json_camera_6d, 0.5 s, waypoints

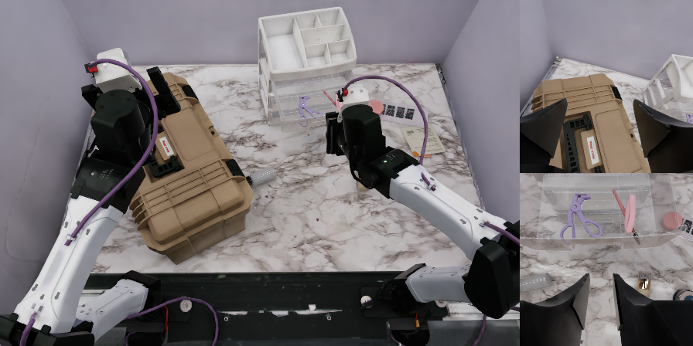R 185 -99 923, -14 -54 83, 98 -16 6, 29. L -231 -164 741, -17 -82 55, 96 -25 -7, 87. Camera 952, 0 -49 -87
{"right": {"position": [0.185, -0.099, 0.923], "rotation": [-0.103, -0.828, -0.551, 0.985, -0.164, 0.062], "gripper": 0.029}, "left": {"position": [-0.231, -0.164, 0.741], "rotation": [-0.198, -0.518, -0.832, 0.965, -0.252, -0.072], "gripper": 0.087}}

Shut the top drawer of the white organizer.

{"right": {"position": [0.167, -0.134, 0.956], "rotation": [-0.086, -0.787, -0.611, 0.981, -0.174, 0.086], "gripper": 0.029}, "left": {"position": [-0.231, -0.164, 0.741], "rotation": [-0.198, -0.518, -0.832, 0.965, -0.253, -0.072], "gripper": 0.087}}
